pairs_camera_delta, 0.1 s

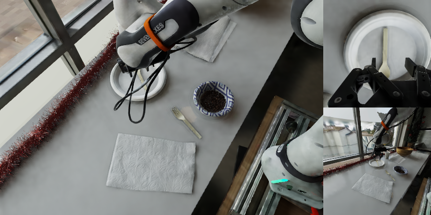R -86 -138 818, -2 43 90, -91 36 -19, 63. Camera 735, 0 -44 -90

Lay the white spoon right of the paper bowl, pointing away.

position x=+5 y=-6 z=+0 rotation rx=-0.6 ry=+1.2 rz=-0.2 grip=-1
